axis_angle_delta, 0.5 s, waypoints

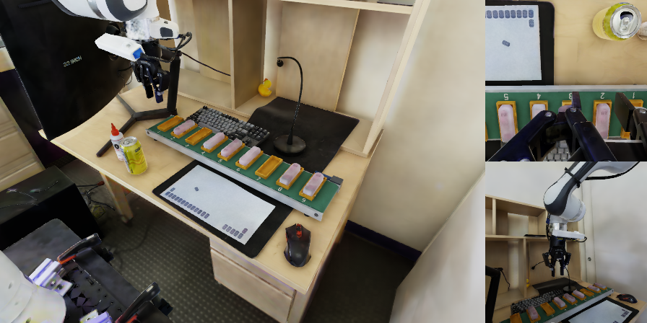R 533 178 270, -3 5 -100, 1 100 5, 40. Camera 86 -468 632, 62 45 -64, 58 -81 -1

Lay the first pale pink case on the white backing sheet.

position: 7.1 5.1 -3.2; rotation: -0.84 -0.54 0.00 3.1; gripper: 4.1
